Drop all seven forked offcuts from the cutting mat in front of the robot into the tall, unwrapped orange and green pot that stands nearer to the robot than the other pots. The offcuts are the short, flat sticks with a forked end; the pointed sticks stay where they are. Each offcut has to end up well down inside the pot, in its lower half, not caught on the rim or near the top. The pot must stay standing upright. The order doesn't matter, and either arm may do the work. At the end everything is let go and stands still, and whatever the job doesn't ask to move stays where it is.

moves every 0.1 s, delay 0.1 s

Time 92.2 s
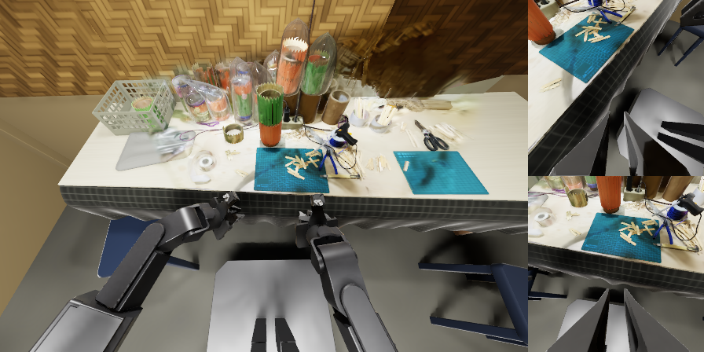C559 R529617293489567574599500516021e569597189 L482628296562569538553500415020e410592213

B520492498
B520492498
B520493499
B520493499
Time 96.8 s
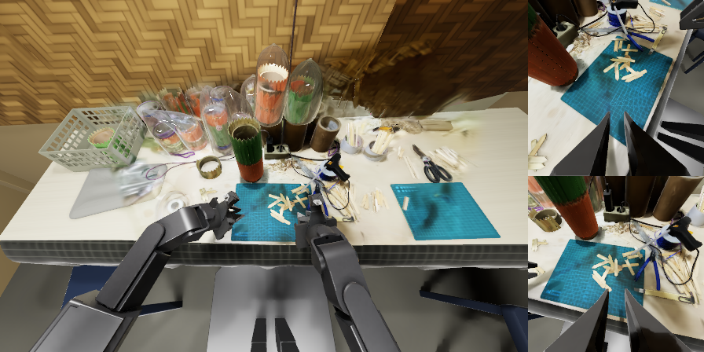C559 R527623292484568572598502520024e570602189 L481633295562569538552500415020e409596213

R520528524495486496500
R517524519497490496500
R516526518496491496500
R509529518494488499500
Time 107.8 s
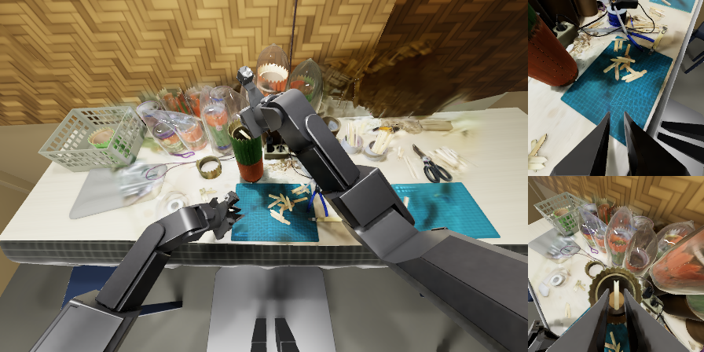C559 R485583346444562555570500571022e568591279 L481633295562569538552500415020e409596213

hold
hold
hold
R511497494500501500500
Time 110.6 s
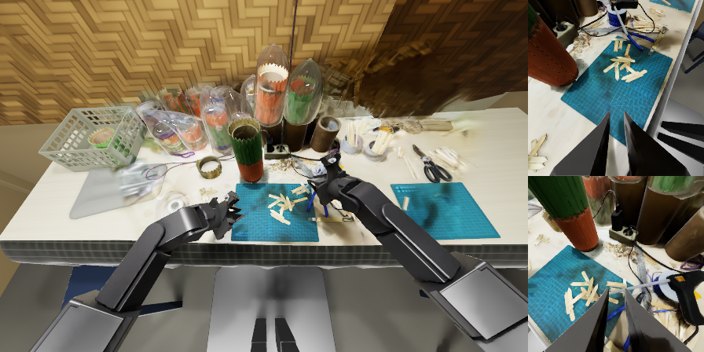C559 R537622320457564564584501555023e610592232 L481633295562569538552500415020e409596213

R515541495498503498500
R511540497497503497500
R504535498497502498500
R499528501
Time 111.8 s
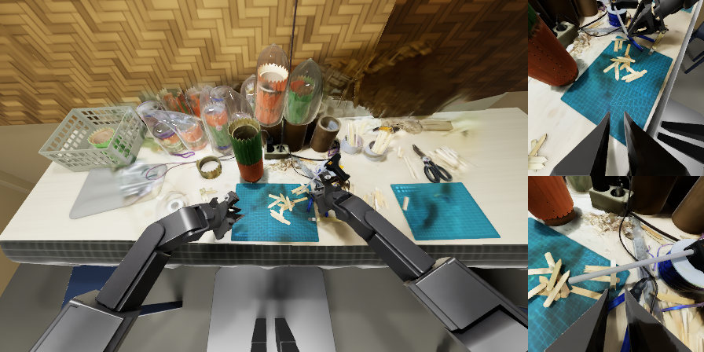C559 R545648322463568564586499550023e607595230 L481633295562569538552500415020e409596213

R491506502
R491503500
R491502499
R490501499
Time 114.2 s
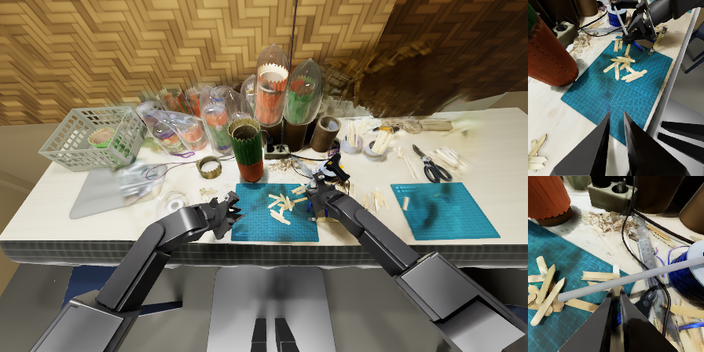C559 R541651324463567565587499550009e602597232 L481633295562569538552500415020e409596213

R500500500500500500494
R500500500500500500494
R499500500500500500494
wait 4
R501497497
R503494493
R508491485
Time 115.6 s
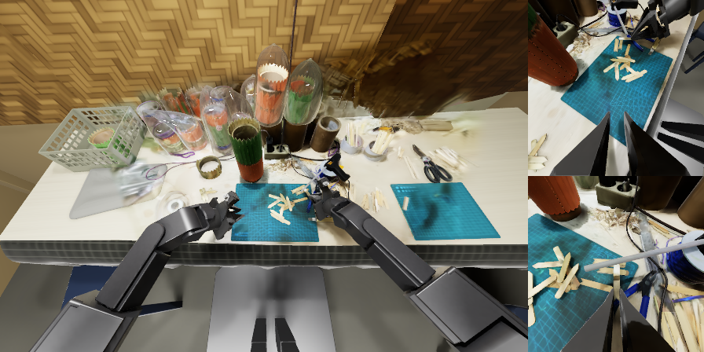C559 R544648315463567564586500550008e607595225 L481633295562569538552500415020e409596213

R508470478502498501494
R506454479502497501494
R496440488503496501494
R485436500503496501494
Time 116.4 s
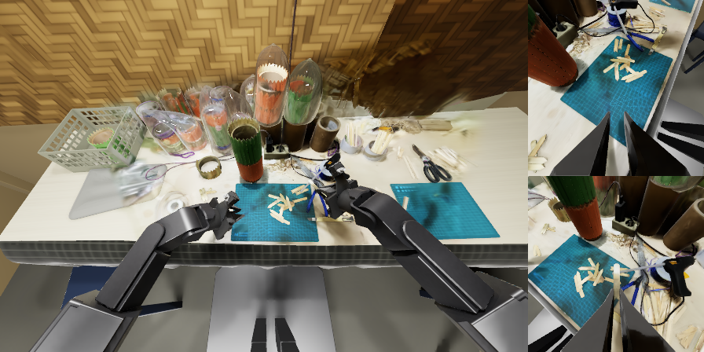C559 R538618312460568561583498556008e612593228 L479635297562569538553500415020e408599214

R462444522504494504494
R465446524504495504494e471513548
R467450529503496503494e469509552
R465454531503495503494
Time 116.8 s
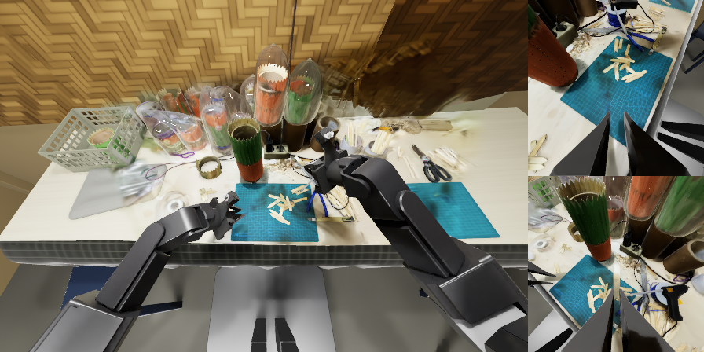C559 R525599320455567559579499561008e602597245 L479635297562569538553500415020e408599214

R469466530503496502494
R474482526500497502494
R475493523498498501494
R483497517
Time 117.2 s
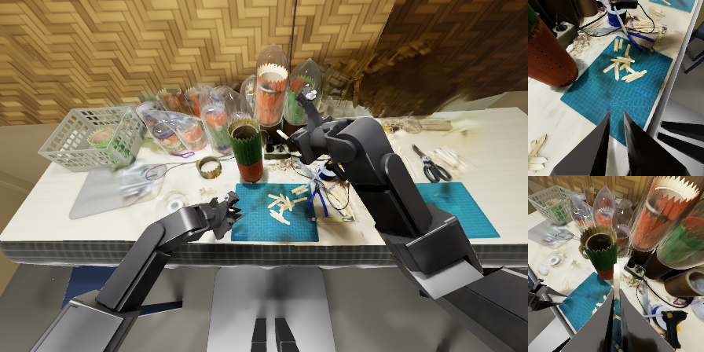C559 R514585329450563559576499565008e592597262 L479635297562569538553500415020e408599214

R480498516500499500494e491491525
R476502518499498500494e489490527
R470501522500497499494
R478502516
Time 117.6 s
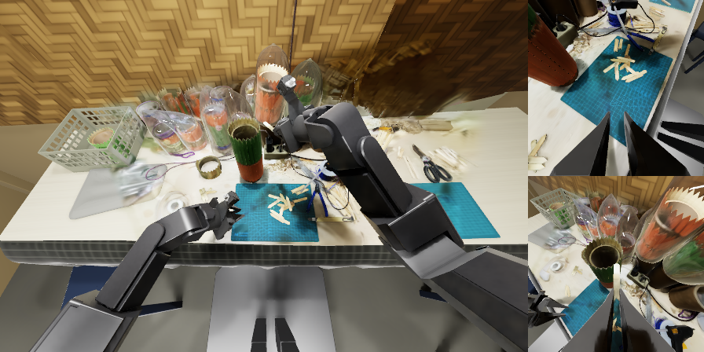C559 R503583337447562558574499568008e585594273 L479635297562569538553500415020e408599214

R479507511498498500494
R482508512e489495514
R480506514499499500494
R484505509
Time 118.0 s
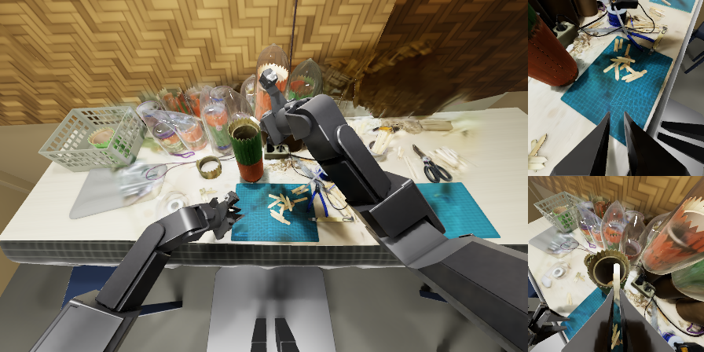C559 R496581339446562557572500569008e580590276 L481633295562569538552500415020e409596213

R488507507
R489507506500500499494
R490505507
R493505506499499500494
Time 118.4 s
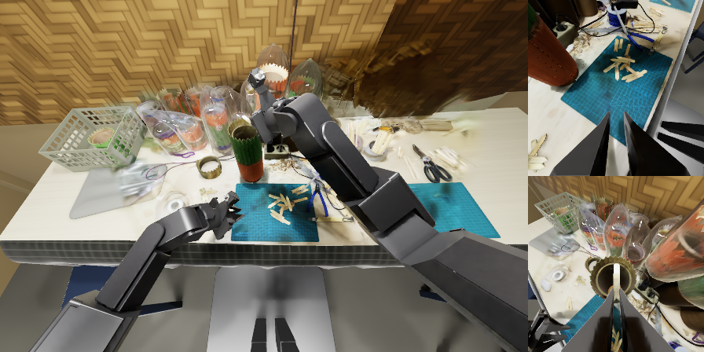C559 R491582341445562556572500570008e576590279 L481633295562569538552500415020e409596213

R494505505
R496504504
R494504503e499496505
R493503504e498496506
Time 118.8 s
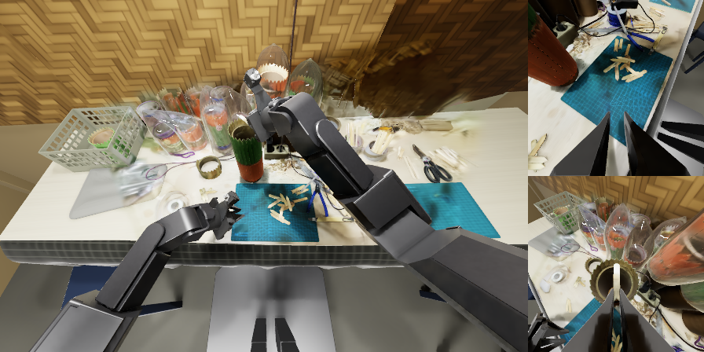C559 R488582342445562556571500570008e575589280 L481633295562569538552500415020e409596213

R495504504
R498505503
R499504502
R499503502
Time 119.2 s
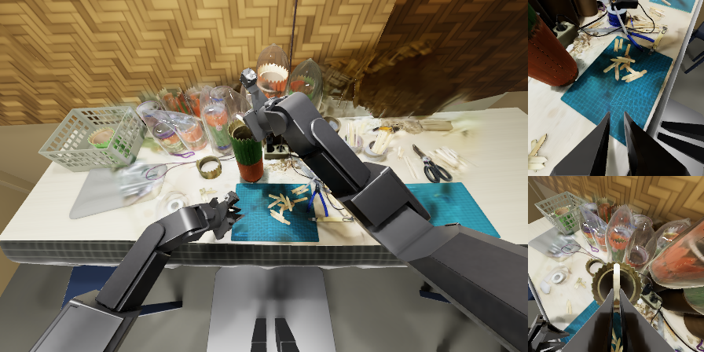C559 R487583343445562556571500571008e574588281 L481633295562569538552500415020e409596213

R500503502
R500502501
R500502501
R500502501
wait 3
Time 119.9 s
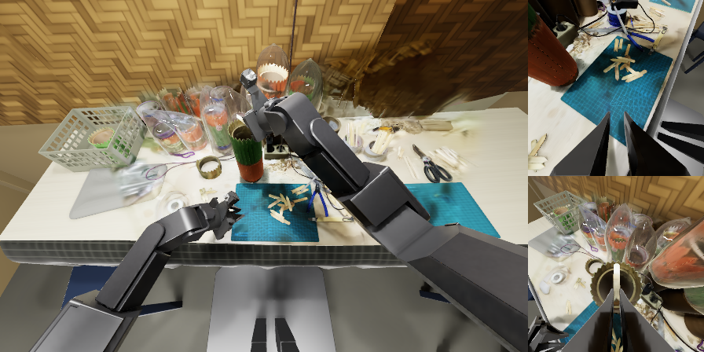C559 R487583343445563556571500570008e574588281 L481633295562569538552500415020e409596213

hold
R499500500500500500518 L500500499500500500506
R500500500500500500518 L500500500500500500506
R500500500500500500514
hold
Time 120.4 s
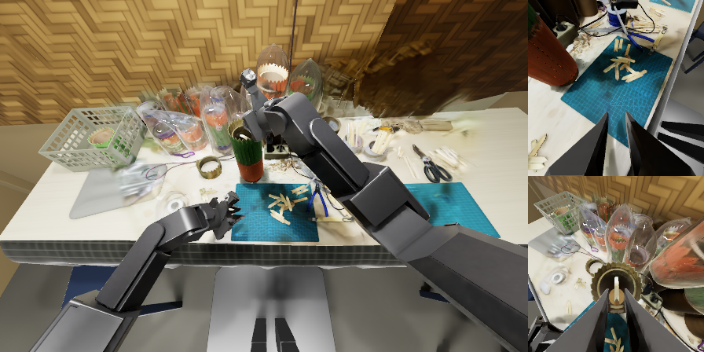C559 R487583343445563555571500570022e574588281 L481633295562569538552500415025e409596213

hold
hold
hold
R511497493
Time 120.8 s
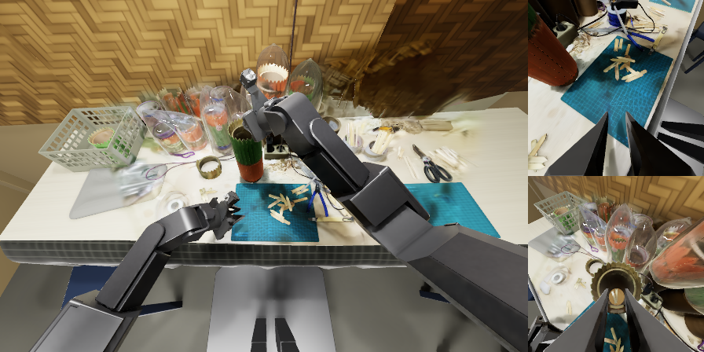C559 R487583343445563555571500570023e574588281 L481633295562569538552500415025e409596213

R522494486501501501500
R530491479503502502500
R538496476503503501500
R537496476503503501500
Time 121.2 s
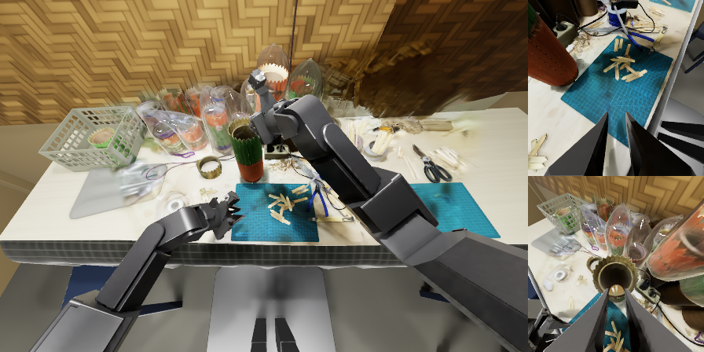C559 R493582339445562556572501569023e579590277 L481633295562569538552500415025e409596213

R536495476503503501500
R536496476503502501500
R536499475502502500500
R536501475502503500500 L509501503500501500500
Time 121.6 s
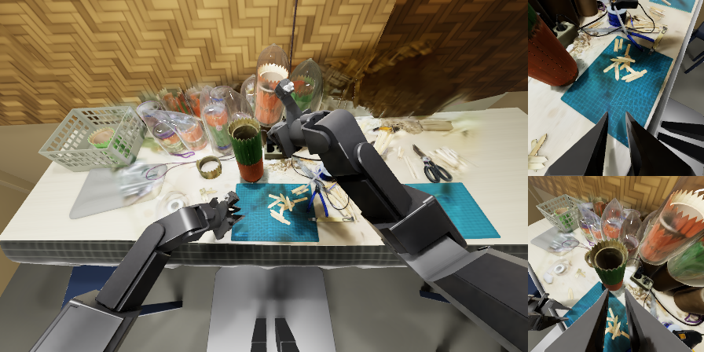C559 R504581332446560559574501567023e588592269 L481632295562569538552500415025e409596213

R535501475503503501500 L518501507500503500500
R534503475502502501500e537495466 L524501510500504500500
R534504475502502500500e537492466 L532503514500504500500
R534504477503502499500 L536508513499504501500
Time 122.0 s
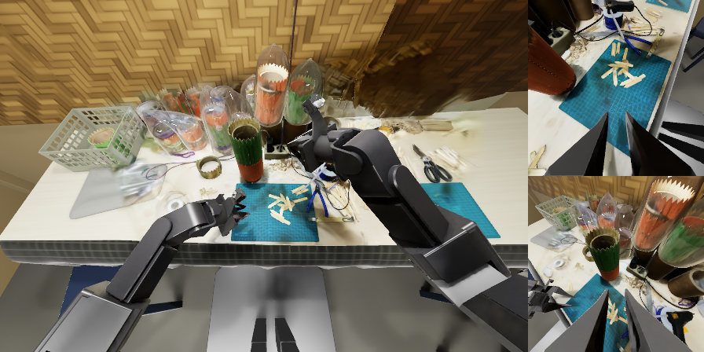C559 R517583323447558562577501564023e601591256 L486632297563569536549501413025e411598218

R532505475502502500500 L539508514499505500500
R523503481 L527506510499503499500
R523503482501501500500 L525508510499503501500
R526504481502502501500 L529511511498504502500
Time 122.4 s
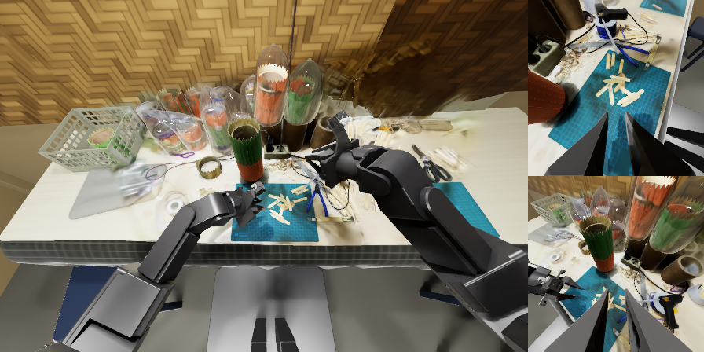C559 R526588319449557564578501562023e610591248 L496634303565569533544501410025e418605227

R533510475 L540508515499506500500
R522506481 L528506512499504500500
R519502485502501498500e515489474 L525511509498503500500
R517502484e513488471 L529515510498504501500
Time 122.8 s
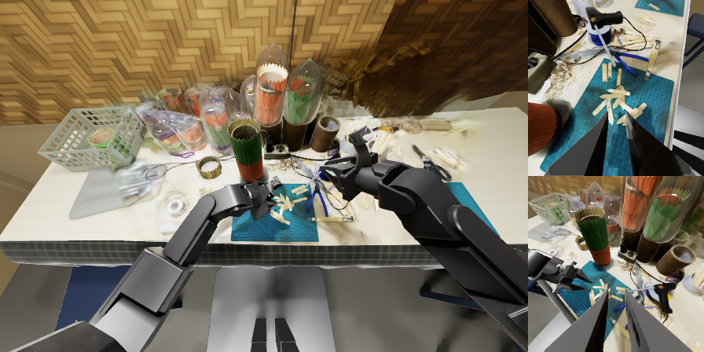C559 R536591313449555567580501560023e620585235 L507637308565570528539501408025e426607237

R522508480501501499500 L538516512498505501500
R517504486 L528510510499504500500
R513502488500500499500 L522515507499503501500
R510499489 L519521506499503502500
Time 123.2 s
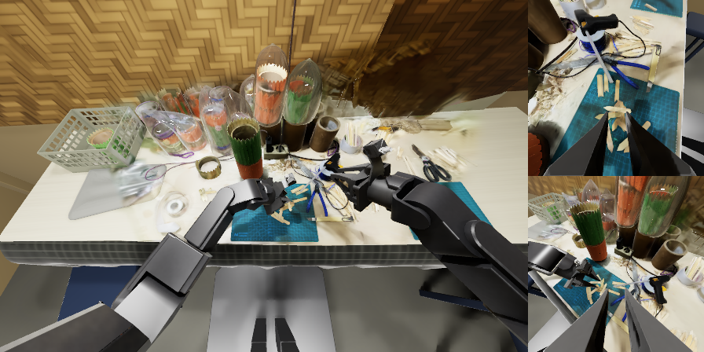C559 R542593309450553568581501558023e624581226 L518640313566571525534501406025e434608245

R512502488501500498500 L522519505498503501500
R509501490 L517513505499503501500
R505499492 L512513503
R505497494 L510514502
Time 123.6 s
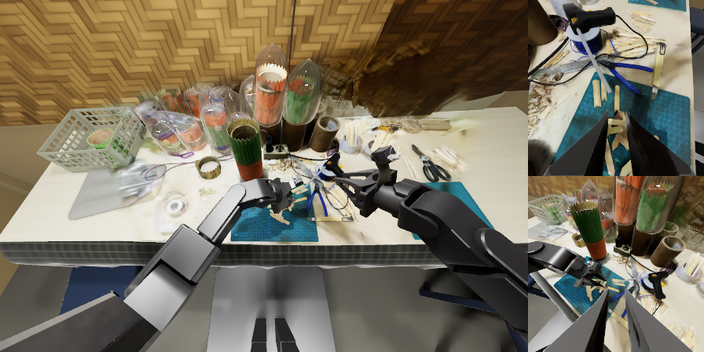C559 R545595307451553569582502557023e626578222 L524645315567571522531501405025e438607250

R504497494 L510513501
R504498493e502496492 L510511501
R503498494e502497492 L508509502
R502497496 L507507501
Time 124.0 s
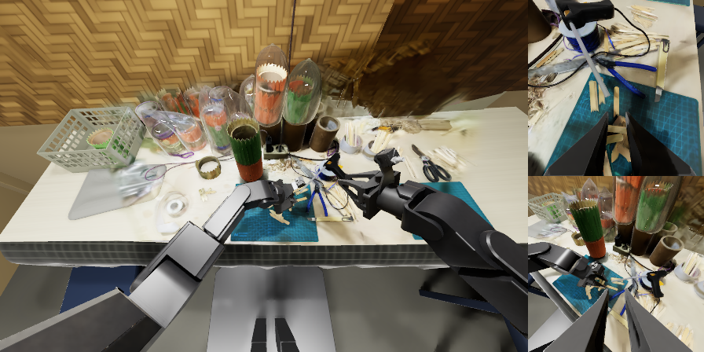C559 R547595306451553569582500558023e627577221 L526649315567571521530501405025e439607252

R500497496 L507507501
R499497496 L507508502
R499497496 L507508502
R499497496 L506506501
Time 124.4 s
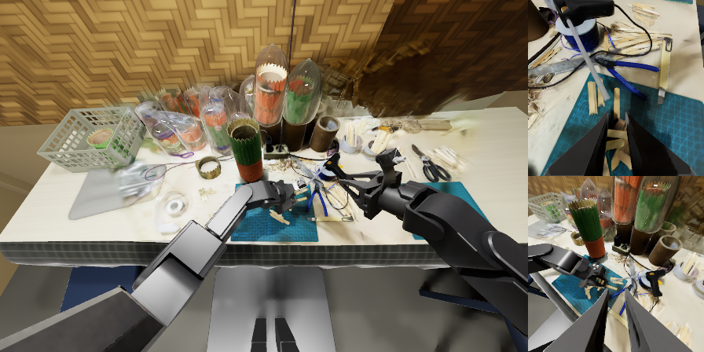C559 R547595306451553569582500558023e627577220 L527651316567571521530501405025e440607252

R499497497 L505504500
R500499498 L505502500
L505502500
L503501500
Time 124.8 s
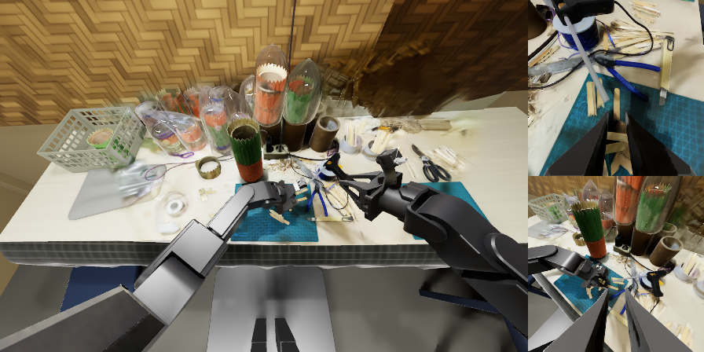C559 R547595305451553569581500558023e627577219 L528652316566572521530501404025e441607253

hold
hold
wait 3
L503501501499499500500
L505502503
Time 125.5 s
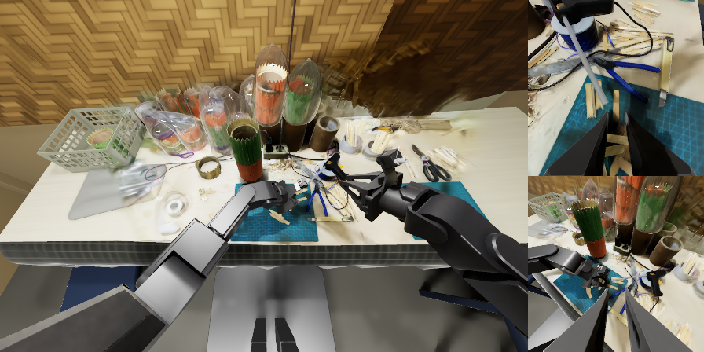C559 R549592302452553570582500557023e628574215 L530650314567572520528500404025e443605252

L504501502
L501501501
L500503500
L501505500
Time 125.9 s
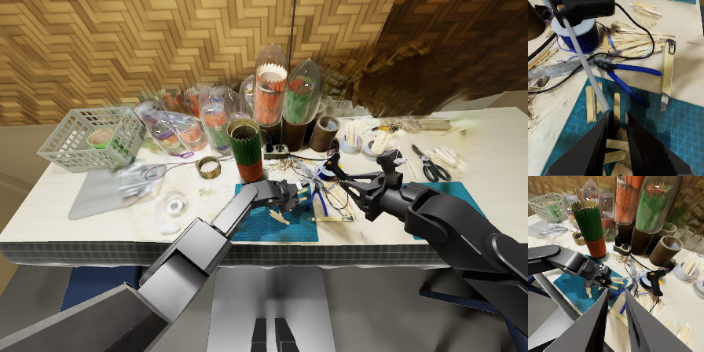C559 R549592302452553570582500557023e628574215 L532650314567572520529500404025e444605253

L503506500
L504506501
L503506500
L501506499
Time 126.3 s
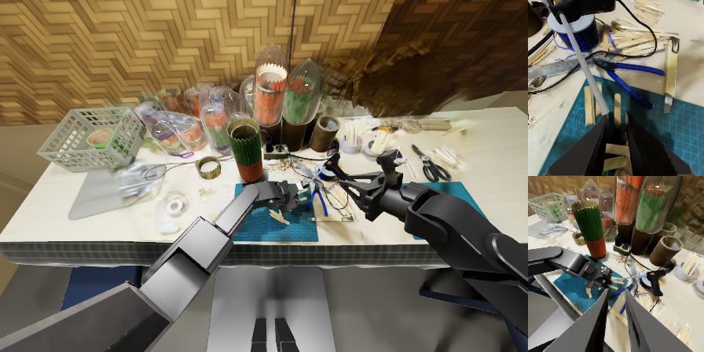C559 R549592302452553570582500557023e628574215 L532651315567572520529500404025e445605254

L500506499
L500505499
L500505499
L499506499
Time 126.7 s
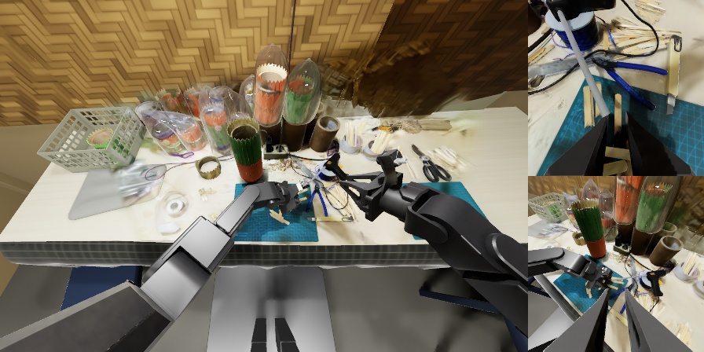C559 R549592302452553570582500557023e628574215 L533653315567572520529500404025e445605254

L500500500500500500500
hold
hold
hold
L501499500500500499474
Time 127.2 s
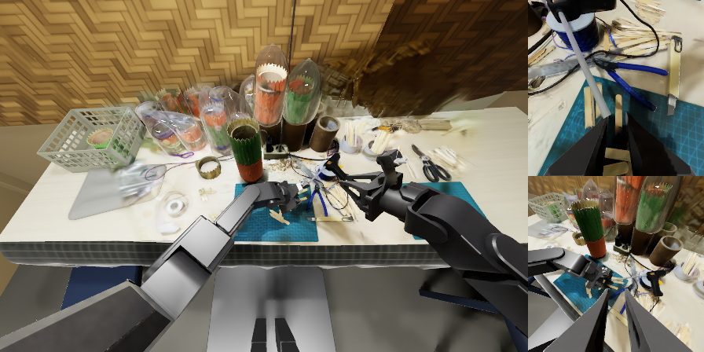C559 R547595305451553569581500558023e628576219 L531655317567571521530500405025e444607255

L501500500500500499474
L501500500500500500487
L500500500500500500493
L501500500500500499493
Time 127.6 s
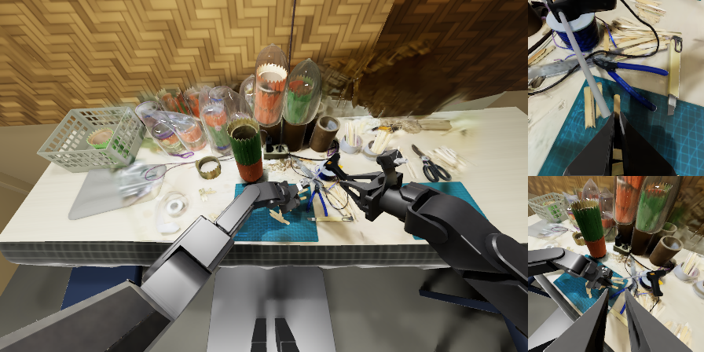C559 R547595305451553569581500558023e628576219 L531655317567571521530500405007e444607255

L500500500500500500493
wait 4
L497497499
L494494498
L487489496
L478487495
L466485492
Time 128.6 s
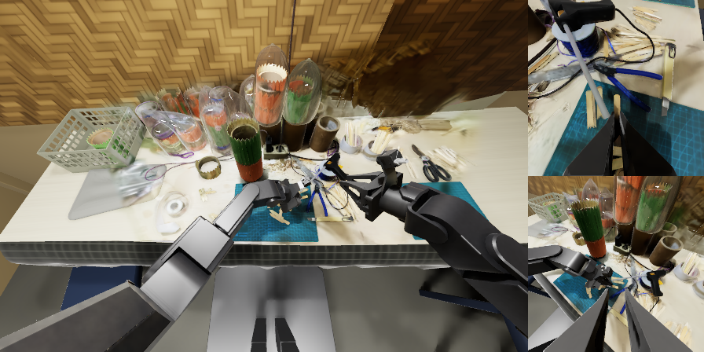C559 R547595305451553569581500558023e628576219 L531650317568570521530500404007e443607254

L456484493
L456471497501495501493
L461459499502491500493
L468450504503490499493
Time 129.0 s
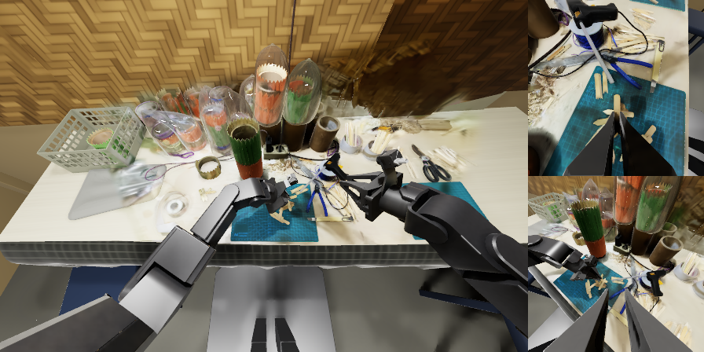C559 R547595305451553569581500558023e628576219 L518642314566572522534498406007e435607248

L471448508502490500493
L471448515503490500493
L471448517504491500493
L471450518503491501493
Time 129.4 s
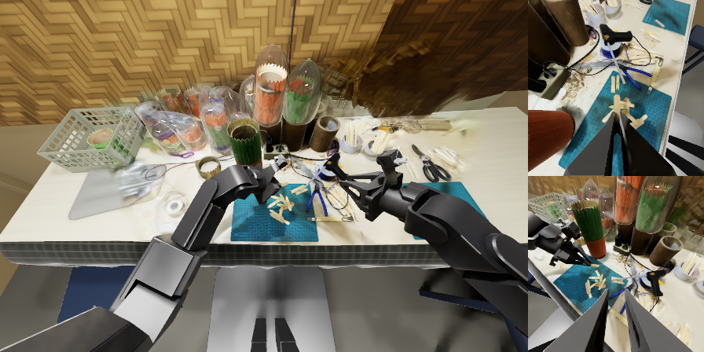C559 R547595305451553569581500558023e628576219 L508623316563571530546497411007e432608243

L473447522503490500493
L479444524504490500493
L485444523504490500493e493488532
L495443524503491500493e494485541
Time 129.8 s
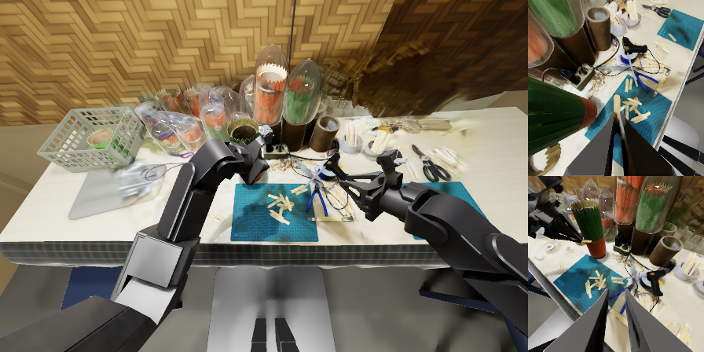C559 R549592302452553570582500557023e628574215 L501602323557572538558497419007e432604249

L502444523504493502493
L493462525503494500493
L486478526502494499493e481481526
L478490526500493500493e470479522
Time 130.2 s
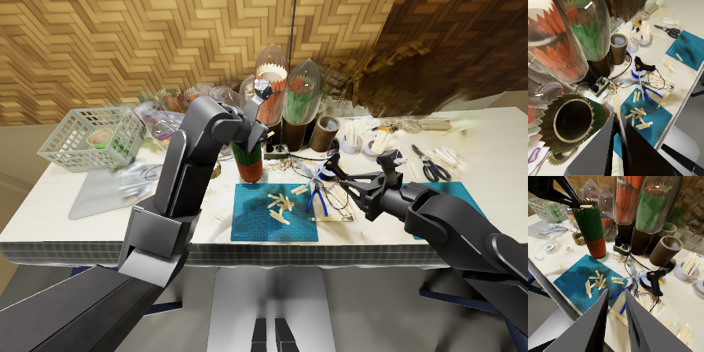C559 R549592302452553570582500557023e628574215 L500583332554570546567498425007e432598263

L470502524500495505493
L471508519499495503493
L475509516499495501493e472486503
L477509512498495502493e469483504
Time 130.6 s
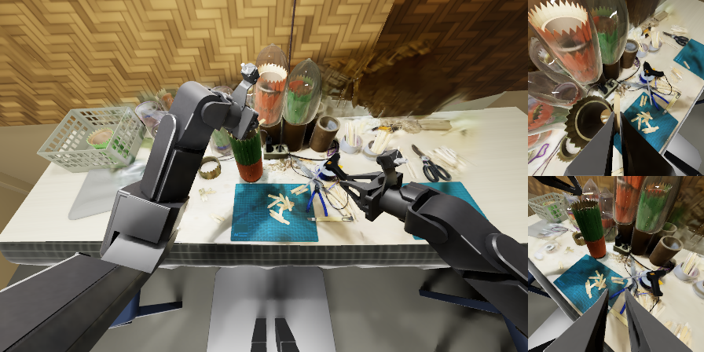C559 R549592302452553570582500557024e628574215 L494580339551570550571499429007e426593268

L478509509499497505493
L486506507500498502493
L486507506499498502493
L484507507499497502493e478486503
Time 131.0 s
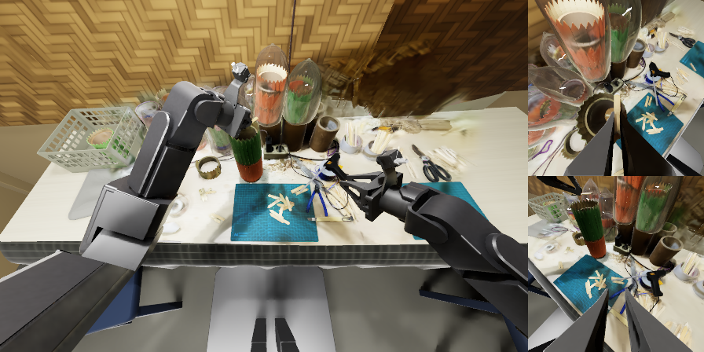C559 R547595305451553569581500558024e628576219 L487584344548570553575499433007e418592270

L484507507499497501493e475483504
L485506504499499504493
L488506504499498502493
L489506504
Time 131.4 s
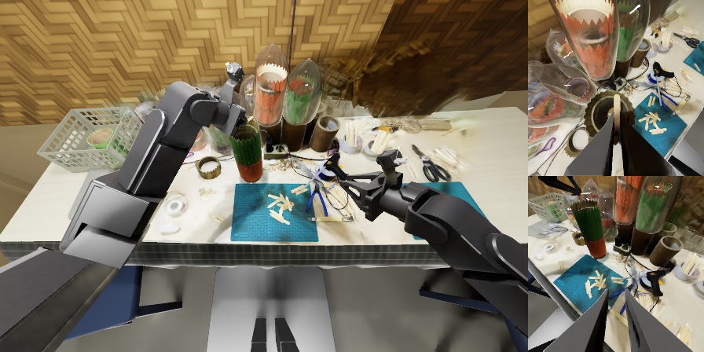C559 R547595305451553569581500558024e628576219 L484585346547570553576499435007e412588271

L488506504499498502493e485488502
L488506503498498502493e485489502
L489504502499499504493
L493503502
